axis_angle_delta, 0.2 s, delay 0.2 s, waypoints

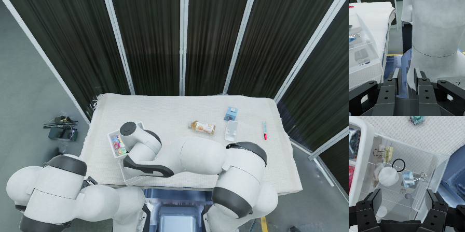R 243 178 236, 2 -2 -100, -72 -70 0, 60. L 77 380 189, -7 -89 -46, -100 8 0, 20. Camera -161 -24 1243, 56 3 -83, 3 -100 -2

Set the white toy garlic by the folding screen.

right position: 0.2 0.3 0.4; rotation: 0.07 0.07 1.00 14.5; gripper: 6.0
left position: 0.1 0.0 0.0; rotation: -0.72 -0.09 -0.69 0.3
